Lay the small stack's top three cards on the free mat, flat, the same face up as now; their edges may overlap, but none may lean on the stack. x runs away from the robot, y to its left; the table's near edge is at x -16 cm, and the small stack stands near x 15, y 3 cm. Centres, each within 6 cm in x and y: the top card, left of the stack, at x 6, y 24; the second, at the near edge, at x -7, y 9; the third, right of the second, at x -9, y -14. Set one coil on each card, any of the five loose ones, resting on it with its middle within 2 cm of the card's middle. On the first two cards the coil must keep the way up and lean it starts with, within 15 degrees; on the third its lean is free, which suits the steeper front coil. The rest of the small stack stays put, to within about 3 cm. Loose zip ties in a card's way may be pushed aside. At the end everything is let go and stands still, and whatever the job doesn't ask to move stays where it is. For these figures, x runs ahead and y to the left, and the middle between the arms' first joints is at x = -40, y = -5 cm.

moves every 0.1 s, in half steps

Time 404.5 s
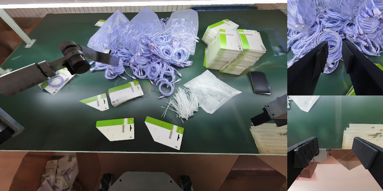C558 R610604287499600498600501496072e617585247 L461615384522576561594500465027e395559284

L538522549
L524522529
L510526515
L506526508
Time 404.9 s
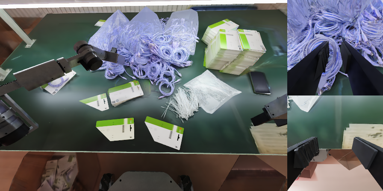C558 R610604287499600498600501496072e617585247 L465620390522576561594500466024e407556285

L504514505
hold
hold
hold
hold
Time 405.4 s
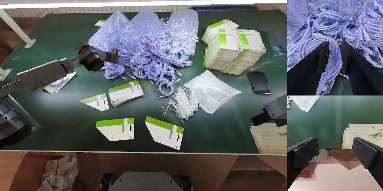C558 R610604287499600498600501496072e617585247 L466621390522576561594500466024e409556285

L498500501500498500481
L500500500500498500481
hold
hold
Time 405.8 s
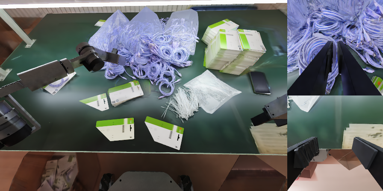C558 R610604287499600498600501496072e617585247 L466621390522576561594500466009e408556285

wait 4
L497482497
L498464494
L498464494
L495472491
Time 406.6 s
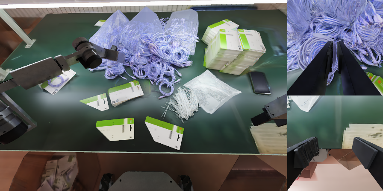C558 R610604287499600498600501496072e617585247 L466615389522576561594500466009e405555286

L495486494
hold
hold
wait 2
L491502479
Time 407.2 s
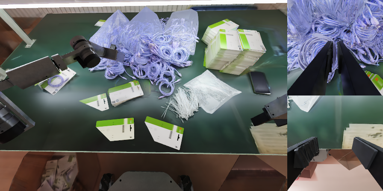C558 R610604287499600498600501496072e617585247 L465614387522576561594500466009e402556285

L480506457500496500500
L462512425500492500500
L453516401500490500500
L445520392498488501500
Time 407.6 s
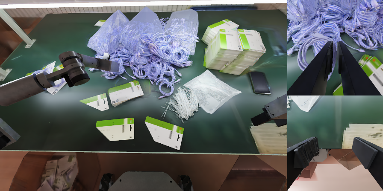C558 R610604287499600498600501496072e617585247 L458616371518576562596500472009e388564279

L447518391498488501500
L447516391500488500500
L446518389500488500500e444552432
L447518391500490500500e452548428
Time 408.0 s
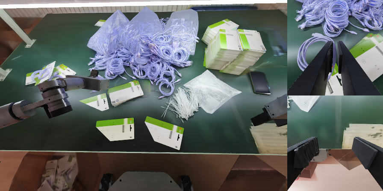C558 R610604287499600498600501496072e617585247 L446618348512576564598500481009e375574267

L450518391499490498500
L462530407498492501500
L468540426498492501500
L481544448
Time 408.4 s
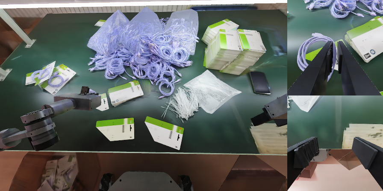C558 R610604287499600498600501496072e617585247 L438624331508576564599500488009e368580256

L491546464
L495538481
L496530493
L499514498e504510486
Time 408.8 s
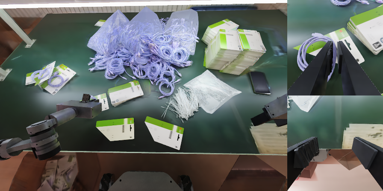C558 R610604287499600498600501496072e617585247 L438631327508576564599500488009e366582251

Le504508489
hold
hold
hold
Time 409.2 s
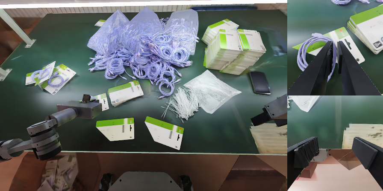C558 R610604287499600498600501496072e617585247 L438631327508576564599500488009e367583250

L500500500500500500516
L500500500500500500516
L501500502500500500506
hold
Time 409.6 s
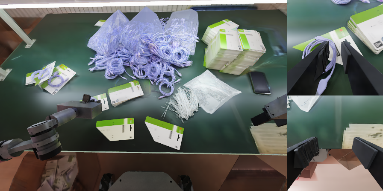C558 R610604287499600498600501496072e617585247 L438631327508576564599500488024e367583250

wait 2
L500488500
L501476502
L503450513
L505428525
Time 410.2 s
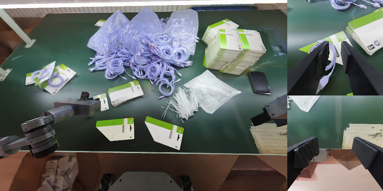C558 R610604287499600498600501496072e617585247 L438625328507577563599501488024e368581253

L516432551502508499500
L526448569502514499500
L529464595502516499500e522472552
L536474613502520499500e528468557
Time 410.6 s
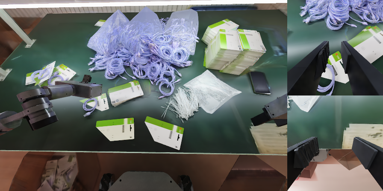C558 R610604287499600498600501496072e617585247 L443615344515576563597500477024e371575264

L538478619500522500500
L541480619500522500500
L535482606502512499500
L531488591
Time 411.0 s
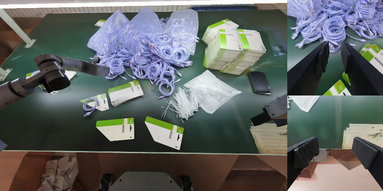C558 R610604287499600498600501496072e617585247 L450612368522576561594500465024e379567276

L523494563
L519494542
L510496518
L502498506
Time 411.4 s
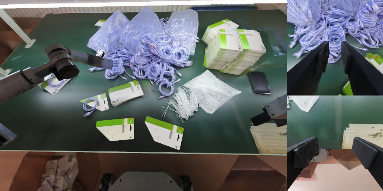C558 R610604287499600498600501496072e617585247 L453612375522576561594500465024e386564280

hold
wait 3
L517508517
L533516535
L549522550
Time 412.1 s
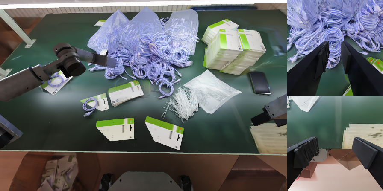C558 R610604287499600498600501496072e617585247 L458614380523576561594500465024e392562282

L556526563498498501500
L544526547
L530520527
L513524515
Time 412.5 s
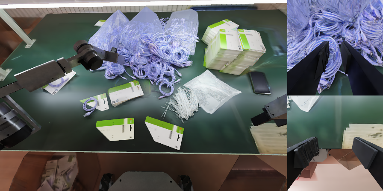C558 R610604287499600498600501496072e617585247 L465620389522577561594500466024e408557284

L505526509
L503516503
L503504500
hold
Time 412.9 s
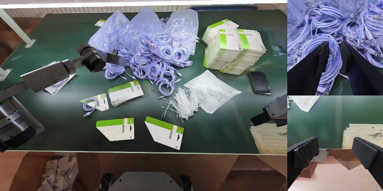C558 R610604287499600498600501496072e617585247 L466623390522577560594500466024e411557284

hold
hold
hold
L500500500500500500481
L500500500500500500481
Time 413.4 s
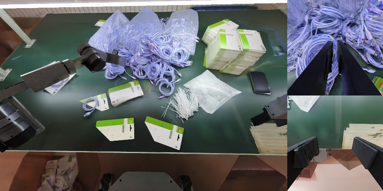C558 R610604287499600498600501496072e617585247 L466623390522577560594500466009e411557284

hold
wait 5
L497480497
L496460495
L496458493
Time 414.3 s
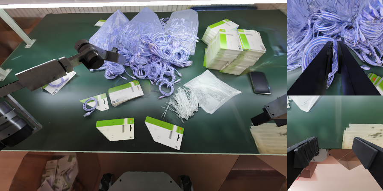C558 R610604287499600498600501496072e617585247 L466618389522577560594500466008e408557285

L495464491
L499480496
L500494500
hold
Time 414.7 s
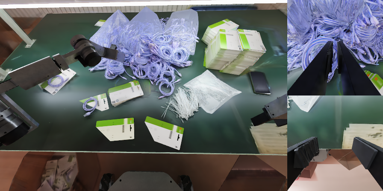C558 R610604287499600498600501496072e617585247 L466614388522576561594500465008e405557285

hold
L500502474
L502504449
L503510415
L505512390500498500500
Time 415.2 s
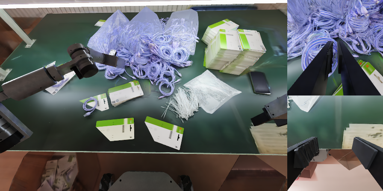C558 R610604287499600498600501496072e617585247 L467614374522576561594500466008e398563281

L507514378
L507514376
L507514376500498500500
L508514374e487556443
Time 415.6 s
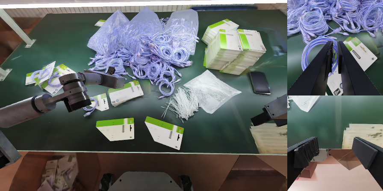C558 R610604287499600498600501496072e617585247 L468616349520576561595501468008e390574271

L508512374e493554438
L510514373497498500500
L508514374
L511512372
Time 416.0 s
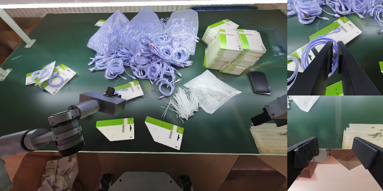C558 R610604287499600498600501496072e617585247 L469618322519577561595501470008e390584259

L508514374500498500500
L510514376
L508522396
L504532414e500528433
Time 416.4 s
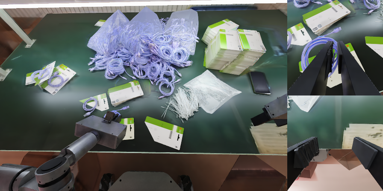C558 R610604287499600498600501496072e617585247 L471622299519576562596500470008e390590247

L499542442e490522444
L497550458
L495540481
L495528494
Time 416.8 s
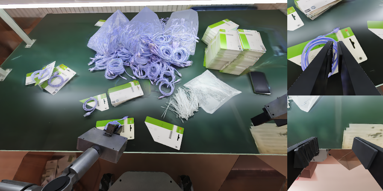C558 R610604287499600498600501496072e617585247 L471630292519577561595500470008e388593240

L499514498
L499504498
hold
hold
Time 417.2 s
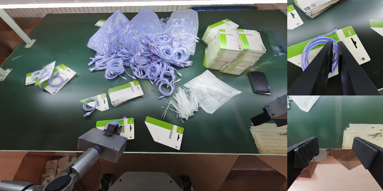C558 R610604287499600498600501496072e616585247 L471631292519577561596500470008e388593239

R476502509503498500500 L500500500500498500516
R451502516508494501500 L500500500500498500516
R418504529514488501500 L501488502500500500506
R391504537517486502500 L500478503
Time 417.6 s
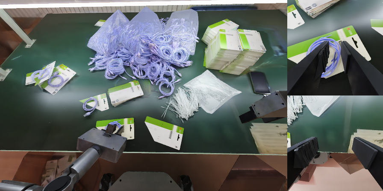C558 R598605292498600505600502502072e609587248 L470630292518577561596501471024e388593240

R380504539518486503500 L498452510
R378504540518484503500e439506501 L496428514
R378504540518484503500e443504500 L474428519496494498500
R381506541518484503500 L451438522492490499500
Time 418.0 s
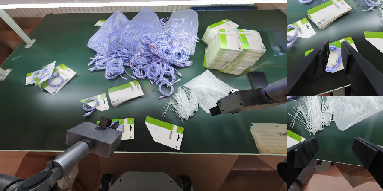C558 R572606301495598519599503513072e595588248 L466617295517579559596500473024e390592243

R380506539518484503500 L422450528488484502500
R380504539518486503500 L400458530486482501500
R380504539518486503500 L390458530486480501500e485502497
R380504536518484500500 L389458531486480501500e550528444
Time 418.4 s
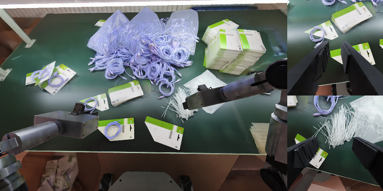C558 R547607310490594532597502524072e583588247 L444607302507584554599501485024e390591245

R394504532516486500500 L407466525487482500500
R409504528514488501500e479490509 L419476515486480499500
R436502519510492502500e496492514 L445482511490488498500
R462502513506494501500 L466486509496492498500e531498506
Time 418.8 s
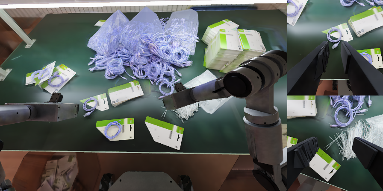C558 R530608315486591539595501531072e578586248 L429602306502588548600501496024e403595238

R482500507 L485494504
R496500501
hold
hold
hold
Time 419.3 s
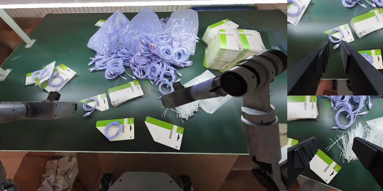C558 R529608316486591540595501532072e578586248 L428602306501588547600500497024e404595239

R495512519503502500460
R490524539504502502460
R487540560507502502478
R484552578508502501490
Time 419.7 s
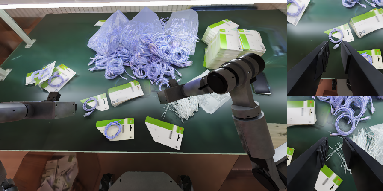C558 R526614326485588544595501531029e578585249 L428602306501588547600500497024e404595239

R483556584507504502500e509488524
R482556585508504504500e507484528
R486548571508502501500
R489540553506502501500
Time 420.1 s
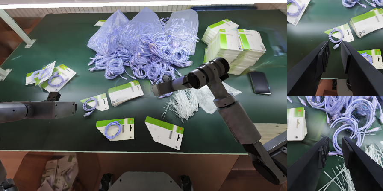C558 R522625342485585550596501529027e579583253 L428602306501588547600500497024e404595239

R492534535
R497532518
R498528510
R499526506
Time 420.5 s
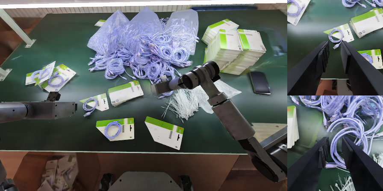C558 R522631346485585551596501528027e578582254 L428602306501588547600500497024e404595239

R500516503
R500506500
hold
hold
hold
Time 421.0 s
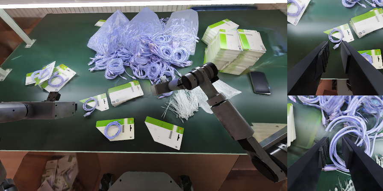C558 R522632346485585551596500528027e578582254 L428602306501588547600500497024e404594239

R500500500500500500479
R500500500500500500479
R500500500500500500495
hold
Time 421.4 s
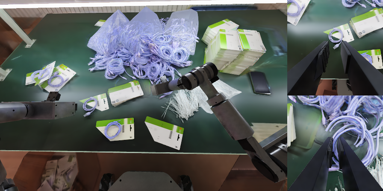C558 R522632346485585551596500528010e578582254 L428602306501588547600500497024e404594239

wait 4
R500482497
R502464496
R502464493
R502472490
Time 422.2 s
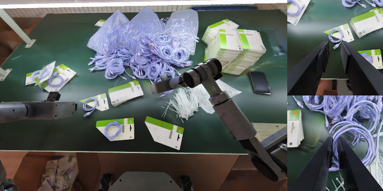C558 R521627345485585551596500528010e578582255 L428602306501588547600500497024e404594239

R501484494
hold
hold
hold
R494500474
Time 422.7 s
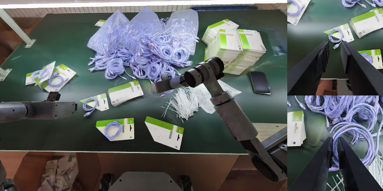C558 R522625344485585551596500528010e578583253 L428602306501588547600500497024e404594239

R488498448
R478496412
R469492386
R464492374
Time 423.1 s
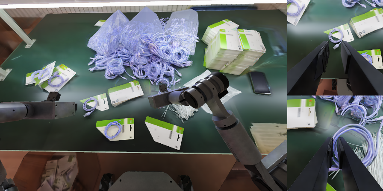C558 R517623325485585551596500528010e577588243 L428602306501588547600500497024e404594239

R466492373e508526450
R467494374e513522459
R469492380
R476504398
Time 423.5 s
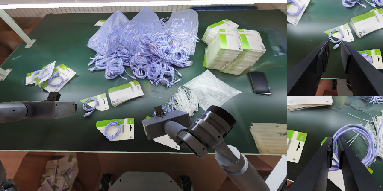C558 R511622299485585551596500528010e578593233 L428602306501588547600500497024e404594239

R480516413
R492532439e526510491
R498544460e539508507
R505538483
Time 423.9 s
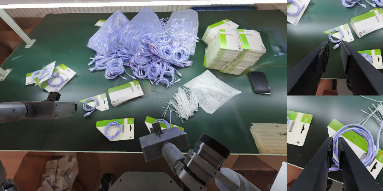C558 R509629288485585551596500528010e581595229 L428602306501588547600500497024e404594239

R502530493
R502516499
R502504499e509498514
Re507498515
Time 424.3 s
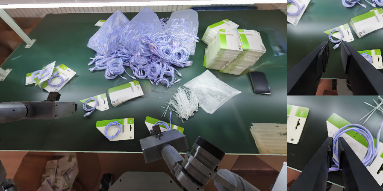C558 R509632287485585551596501528010e583596229 L428602306501588547600500497024e404594239

hold
hold
hold
R500500500500500500517
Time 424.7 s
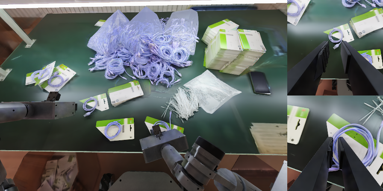C558 R509632287485585551596500528015e583596230 L428602306501588547600500497024e404594239

R500500500500500500517
R500500500500500500506
hold
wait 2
R500488503
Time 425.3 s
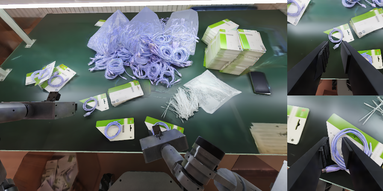C558 R509631287485585551596500528026e583595230 L428602306501588547600500497024e404594239

R500474503
R504448507
R509428514e492480553
R532434517497502500500e508482558
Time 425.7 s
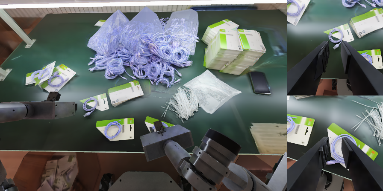C558 R511621288485585550596500528026e582593236 L428602306501588547600500497024e404594239

R558446517493504498500
R591462513489506499500
R615472512486508499500
R628476511485510497500
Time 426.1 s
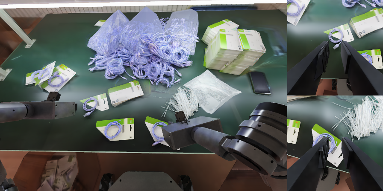C558 R532613291489590542597501524026e591591243 L428602306501588547600500497024e404594239

R627476513485510497500
R628474514485510497500
R629474513485508497500
R629474513485508497500
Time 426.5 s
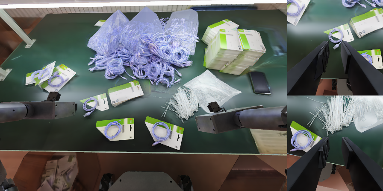C558 R559608293493595531598501518026e604589247 L428602306501588547600500497024e404594239

R631474512485510497500
R615478512487510497500
R600480509487508497500
R570486507492504499500
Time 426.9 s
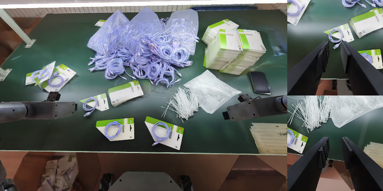C558 R581603295497597522599501512026e617585250 L428602306501588547600500497024e404594239

R546490506496504498500
R521496501e524490504
R506498501e515494503
hold
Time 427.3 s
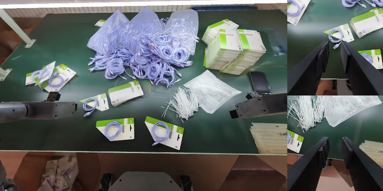C558 R586602295498598521599500511026e621583250 L428602306501588547600500497024e404594239

hold
hold
hold
hold
